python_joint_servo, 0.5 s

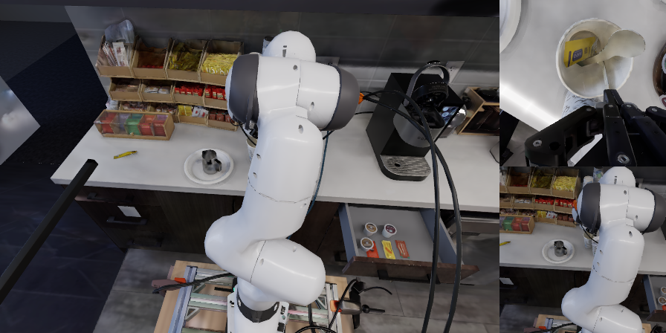R joints -19 17 24 -121 -19 139 155, 594 34 139, 7 -8 -99, 67 -73 11, 2. Camera -204 2 852, 67 8 -74, 12 -99 0
arm.servo_j([-0.337, 0.300, 0.427, -2.105, -0.332, 2.434, 2.706])
arm.gripper.move(0.002)

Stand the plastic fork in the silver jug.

arm.servo_j([-0.294, 0.265, 0.434, -1.962, -0.334, 2.142, 2.704])
arm.gripper.move(0.000)
